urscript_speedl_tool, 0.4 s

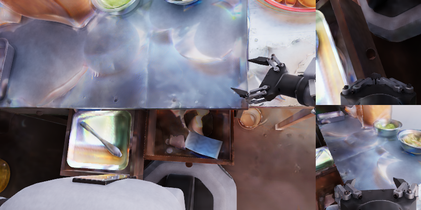R 59 663 234, -68 57 46, 56 0 83, 90. L -559 970 -62, 17 91 38, -36 41 -84, 0. Camera 1059, -25 94 23, 97 25 0

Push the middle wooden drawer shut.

speedl(in_tool([0.000, 0.000, 0.000, 0.00, 0.00, 0.00]), a=5) # right
rq_move(1) # right
speedl(in_tool([-0.036, -0.107, 0.058, 0.17, -0.01, 0.00]), a=5) # left
rq_move(255) # left
